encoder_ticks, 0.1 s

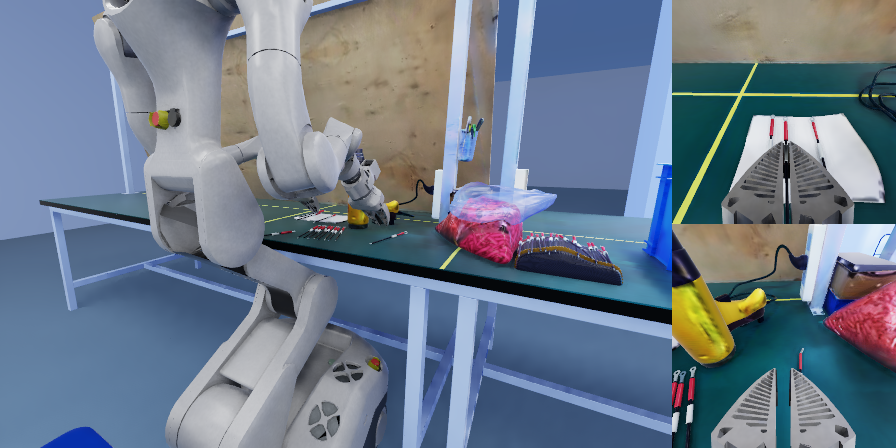R joints -104 -16 -8 -133 40 -56 -41, 508 -211 53, 76 -7 -65, -9 -100 0, 19. L joints 76 4 12 -100 -24 56 26, 671 165 37, 76 3 -65, 4 -100 0, 6. Camera -435 -601 253, 84 50 -20, 51 -86 0
869,1864,1956,534,2498,1414,1586,19,2908,2096,2180,913,1776,2682,2348,6

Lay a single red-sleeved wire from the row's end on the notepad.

874,1880,1971,558,2479,1430,1598,21,2894,2100,2182,939,1777,2665,2337,0
